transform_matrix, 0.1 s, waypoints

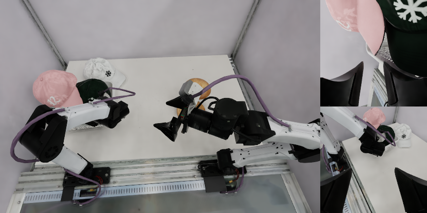R 94 -38 368, 49 87 -9, 87 -49 0, 87. L 230 331 156, 52 82 -25, 16 -38 -91, 37. Camera -190 -9 841, 55 -3 -84, -7 -100 0
right matrix: 0.043 0.869 0.492 0.094 0.079 -0.494 0.866 -0.038 0.996 0.001 -0.090 0.368; gripper: 0.087
left matrix: 0.838 0.161 0.522 0.230 -0.436 -0.379 0.816 0.331 0.329 -0.911 -0.247 0.156; gripper: 0.037

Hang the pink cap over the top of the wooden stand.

right matrix: 0.049 0.869 0.492 0.094 0.080 -0.495 0.865 -0.038 0.996 -0.003 -0.093 0.367
left matrix: 0.832 0.146 0.535 0.250 -0.471 -0.323 0.821 0.355 0.293 -0.935 -0.200 0.158; gripper: 0.038
